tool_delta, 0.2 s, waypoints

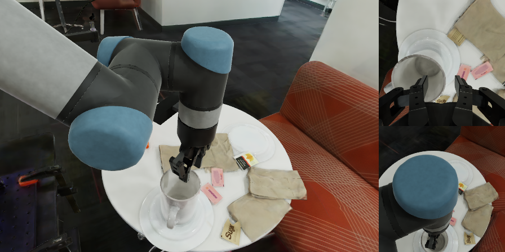R 37 425 331, -1 100 0, 58 0 82, 43. Camera 577, 5 67 74, 100 -8 0

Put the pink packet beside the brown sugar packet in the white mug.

R499500482500499500501
